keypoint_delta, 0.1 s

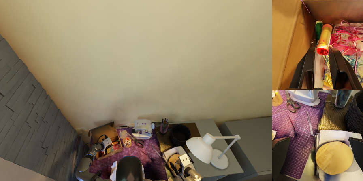R 230 923 260, -37 58 73, 91 5 42, 82. L -238 1069 425, 52 71 49, 51 20 -84, 16. Camera 1122, -2 72 69, 100 3 0

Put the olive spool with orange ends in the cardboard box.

R500500500500500500500500500 L500500500509502488493497513
